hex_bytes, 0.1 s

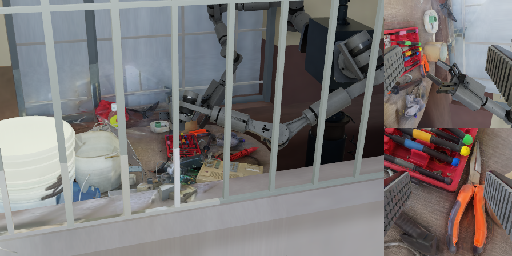R 25 790 1939, -52 84 -15, -45 -12 88, 64. L -77 645 1660, -16 33 93, -2 -94 33, 70. Camera 871, 0 39 92, 100 0 0

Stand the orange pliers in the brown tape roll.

75F84F7DD80A7D48843598008008008008008001E3
